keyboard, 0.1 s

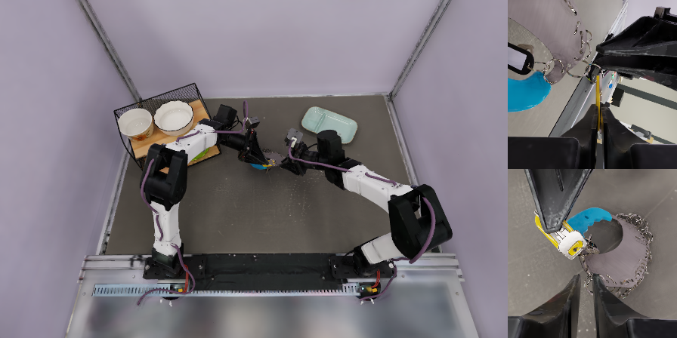R 76 824 483, -83 41 37, 41 1 91, 13. L 12 812 486, 90 40 -17, 40 -92 -5, 4. Camera 960, -3 87 49, 100 3 0

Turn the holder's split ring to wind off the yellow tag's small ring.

R> r1 L> s1 x4
